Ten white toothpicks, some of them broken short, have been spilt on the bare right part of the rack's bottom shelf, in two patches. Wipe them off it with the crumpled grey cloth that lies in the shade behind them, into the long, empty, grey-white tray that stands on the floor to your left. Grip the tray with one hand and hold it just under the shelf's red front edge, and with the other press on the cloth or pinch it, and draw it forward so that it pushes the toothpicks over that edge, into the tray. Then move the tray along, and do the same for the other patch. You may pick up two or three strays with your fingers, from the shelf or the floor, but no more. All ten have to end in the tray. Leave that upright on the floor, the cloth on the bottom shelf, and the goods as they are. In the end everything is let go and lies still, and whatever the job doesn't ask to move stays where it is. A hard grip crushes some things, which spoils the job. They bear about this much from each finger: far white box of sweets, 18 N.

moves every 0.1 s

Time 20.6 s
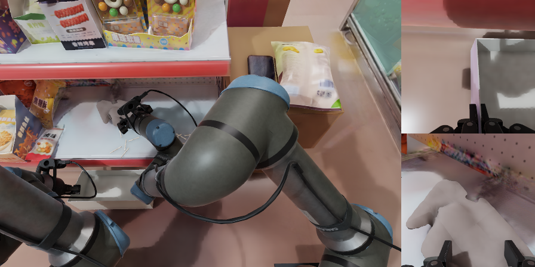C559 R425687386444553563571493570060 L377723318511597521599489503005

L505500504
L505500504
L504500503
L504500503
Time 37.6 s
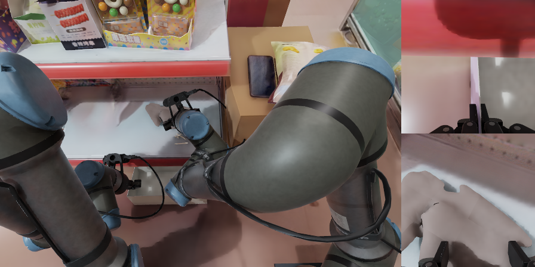C559 R476688382477574563591493542067 L431722322511597521599489503005

R508501499 L508500500
R508501500 L506500500
R507501499 L506500500
R507501500 L505500500
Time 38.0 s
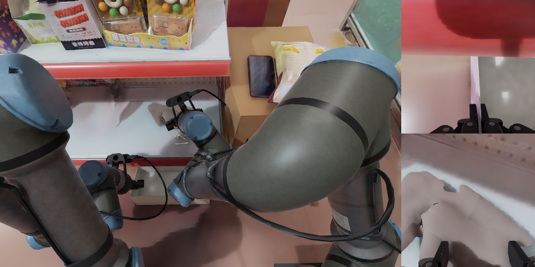C559 R478688382477574563591493541067 L433722322511597521599489503005

R506501499 L505500500
R506501500 L504500501
R505501500 L504500501
R504501500 L502500501
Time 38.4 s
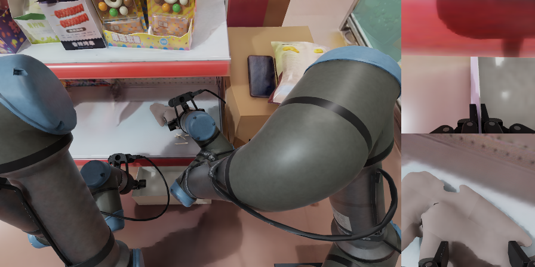C559 R480688382477574563591493541067 L435722322511597521599489503005

R502501500 L502500500
L502500500
L503500500
L503500501
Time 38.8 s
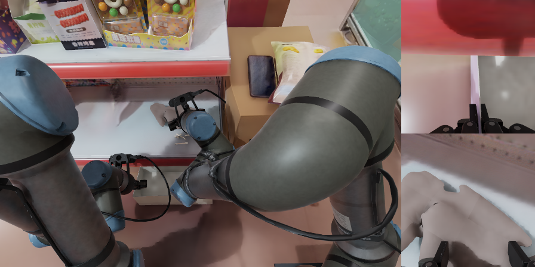C559 R480688382477574563591493541067 L436722322511597521599489503005

L503500501
L503500501
L502501500
L502501500
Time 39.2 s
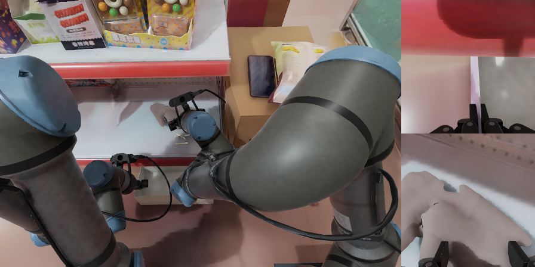C559 R480688382477574563591493541067 L437722322511597521599489503005

L502501500
L503500500
L503500500
L502500501
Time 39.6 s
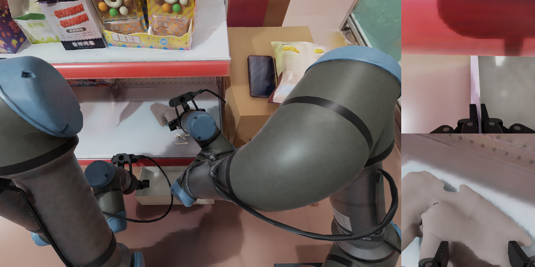C559 R481688382477574563591493541067 L438722322511597521599489503005

L501500501
hold
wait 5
R498501494 L500496500
R496501489 L500493500
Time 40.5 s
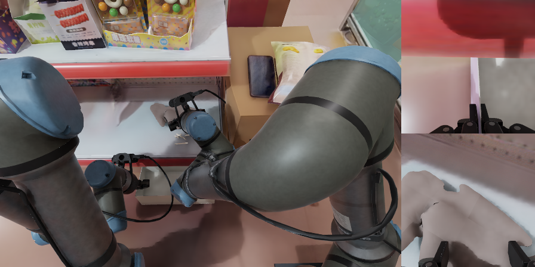C559 R480688381477574563591493541067 L438722322510597521599489503005

R495501484 L500490500
R496501483 L501490499
R498500483 L501490499
R499500482 L500490499
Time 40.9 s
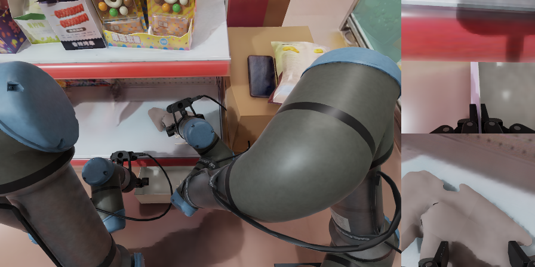C559 R479688376477574563591493541067 L438718323510597521599489503005

R500500482 L500494499
R500500482 L500497499
R500500483
R500500483
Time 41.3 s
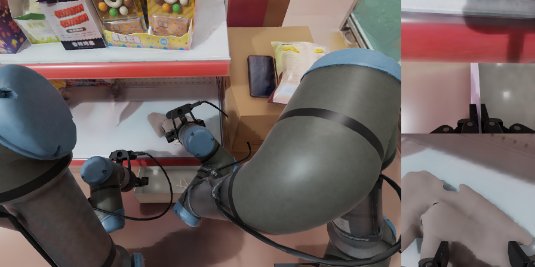C559 R479688370477574563591493541067 L438717323510597521599489503005

R500500482
R500500482
R500500482
R500500485
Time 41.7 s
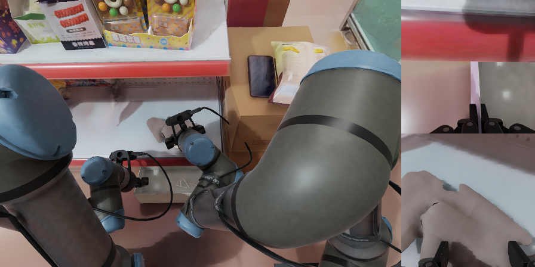C559 R479688364477574563591493541067 L438717322510597521599489503005

R500500484
R500500484
R500500482
R500500483
